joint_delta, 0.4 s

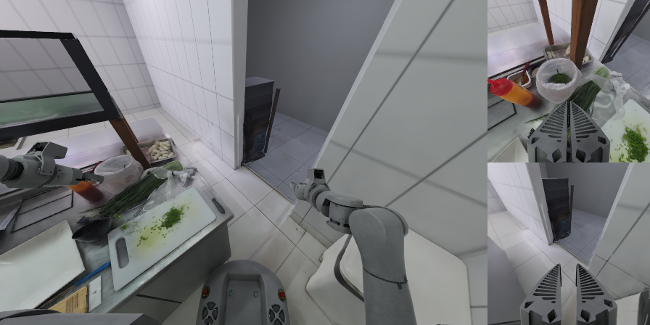R joints -70 -5 4 -150 26 -79 -23, 499 -238 128, 77 -4 -64, -5 -100 0, 38. L joints 126 71 -77 -98 -81 55 -6, 432 639 198, 58 8 -81, 13 -99 0, 4. Base. Camera 65 27 654, 74 0 -67, 3 -100 2

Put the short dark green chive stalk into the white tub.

R500500500500500500500501 L456641583661345443649496 B500500500
